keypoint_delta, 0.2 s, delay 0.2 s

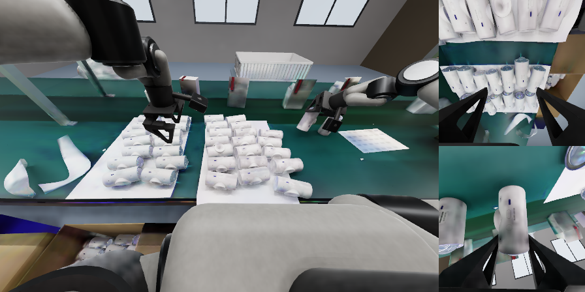R 410 275 476, -14 77 62, -96 -25 9, 48. L -137 237 293, -1 100 3, -1 3 -100, 89. Base. Camera 390, 1 72 69, 100 -2 0

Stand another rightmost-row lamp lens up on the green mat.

R506527490455472524539498510 L500500500500500500500500500
